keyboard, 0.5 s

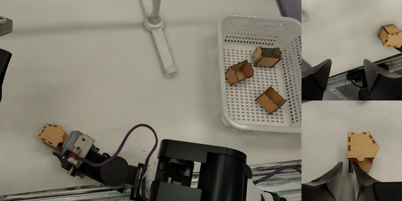R -168 681 131, -91 9 42, 42 1 91, 21. L -307 552 229, 7 98 18, 95 -1 -32, 59. Camera 719, 8 93 37, 100 -9 0

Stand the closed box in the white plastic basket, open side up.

R> a1 r1 x7 L> w1
